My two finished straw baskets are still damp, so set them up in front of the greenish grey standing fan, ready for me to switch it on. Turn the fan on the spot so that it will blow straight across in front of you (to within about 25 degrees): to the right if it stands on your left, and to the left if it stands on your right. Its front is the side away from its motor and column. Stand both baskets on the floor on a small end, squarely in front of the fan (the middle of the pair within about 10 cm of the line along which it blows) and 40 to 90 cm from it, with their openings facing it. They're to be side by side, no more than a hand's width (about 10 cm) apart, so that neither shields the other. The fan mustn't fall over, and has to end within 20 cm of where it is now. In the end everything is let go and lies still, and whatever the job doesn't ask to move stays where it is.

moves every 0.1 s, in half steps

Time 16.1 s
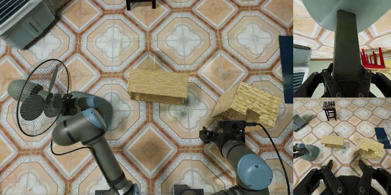C576 R561707270497588547600502502088 L340836317411546499502500400085

L500504494500492500490
L500504496
hold
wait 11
L500500498
L500498498500498500490
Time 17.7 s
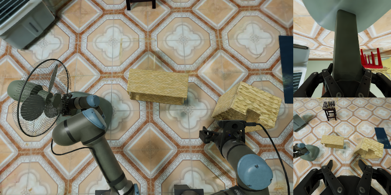C576 R561707270497588547600502502088 L341836316411546496504500400085

L498496498500492500490
L496496498500488500490
L496496500500490500490
L496496500500490500490
L494496498500490502490
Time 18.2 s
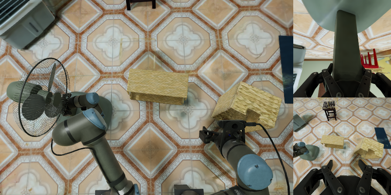C576 R561707270497588547600502502088 L340836316412547490511499401086

L494496498500490502490
L494496498500488502490
L496496500502486500490
L496496500502490500490
L498496502
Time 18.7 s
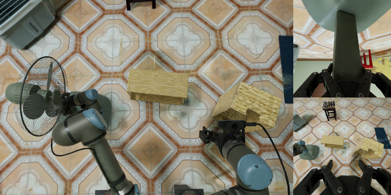C576 R561707270497588547600502502088 L339836315413547482520499402086

L498496502
L498496502
L498496502
L498496502
L498496502
L500496502
L500496502
L500496500
L500496500
L500496500
L500496500
L502498496500502500514
L506500492500504500500
L506502496500514500500
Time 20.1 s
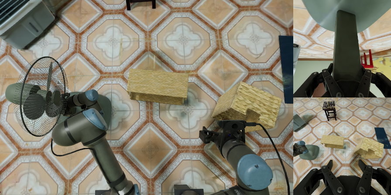C576 R561707270497588547600502502088 L340835315413546484518500402086

L504506500500522500500
L504510504498530500500
L506512502498532498500
L514508501498532498500
L522506501498530498500
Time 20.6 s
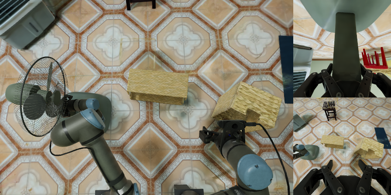C576 R561707270497588547600502502088 L341835316411546504495500400088

L542498498498518500500
L556492496498506498500
L572482493
L576478493
L590492488507506482500
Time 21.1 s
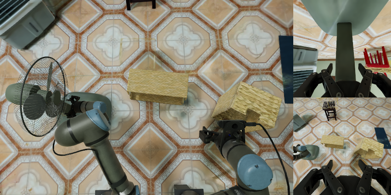C576 R561707270497588547600502502088 L355832314412547509490500401088

L599506484514512463500
L611518467521514443500
L616522455521512437500
L609524441519508433500
L603524437517506435500
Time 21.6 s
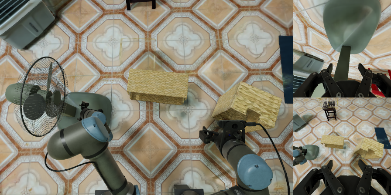C576 R561707270497588547600502502088 L379835306442577525486521403088

L589520434515506433500
L585520434513506433500
L573514439513508433500
L570510443513508433500
L558506447513510433500
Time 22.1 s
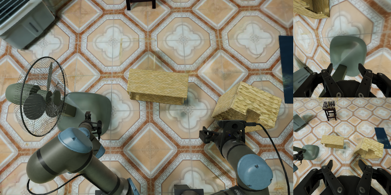C576 R561707270497588547600502502088 L396838292489592537496537407088

L552504450513510433500
L544504454515508433500
L540502456515506431500
L536500460513502431500
L532496463513502433500
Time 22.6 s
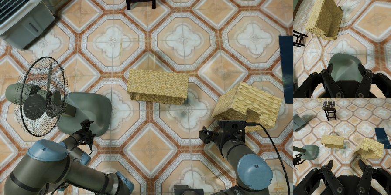C576 R561707270497588547600502502088 L406839282539580546514544411088

L533492471515498433500
L537490474515498433500
L547486480513494431500
L551482486513494433500
L566480499513492433500
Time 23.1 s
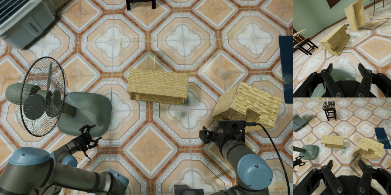C576 R561707270497588547600502502088 L415836277571544555539540417088

L575478511513490433500
L596488538513484435500
L609498559511478439500
L614514585510472456500
L608520597508466466500
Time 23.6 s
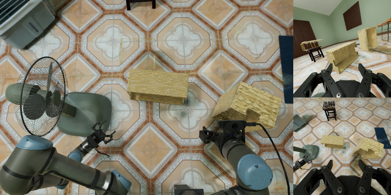C576 R561707270497588547600502502088 L435834287574507567563525427088

L593520616511456475500
L582514624511450475500
L560518635505444474500
L548526638501442470500
L536550627489444474500
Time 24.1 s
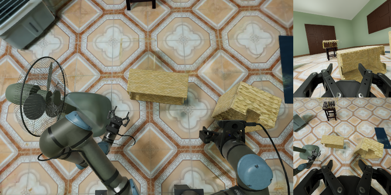C576 R561707270497588547600502502088 L452839319537490592593511464088

L533566611483448479500
L530570579477460487500
L529564557480468493500
L517540525486484497500
L506518510494494498500
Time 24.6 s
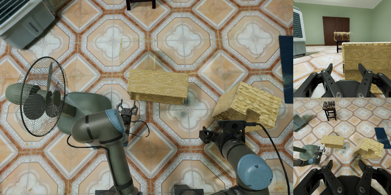C576 R561707270497588547600502502088 L458850335512500599599501488088

L500506496
L500504496
L500504496
L500504496
L500504498
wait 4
L501514512500500500460
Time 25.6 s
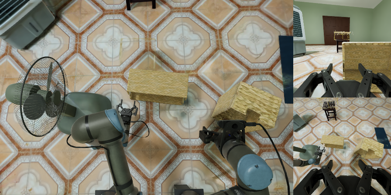C576 R561707270497588547600502502088 L458851334512501599599500488087

L501526526500500500460
L500542546502500500460
L500548554502500500471
L503548566500500500486
L505542570
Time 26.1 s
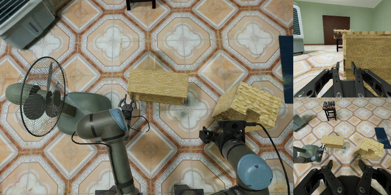C576 R561707270497588547600502502088 L458861346512500599599500488044

L505526568
L505516562
L504506552
L504504546
L503502526
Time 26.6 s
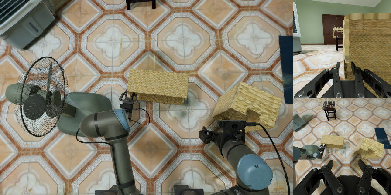C576 R561707270497588547600502502088 L459864358512501599599500488044

L503500512
hold
hold
hold
L500500500502500500460
L500500500502500500460
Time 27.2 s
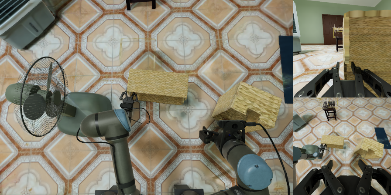C576 R561707270497588547600502502088 L460864359512500599599500488037

L500500500500500500460
L500498502500500500471
L498498502500500500485
L500496502502502500490
L500498500500502500490
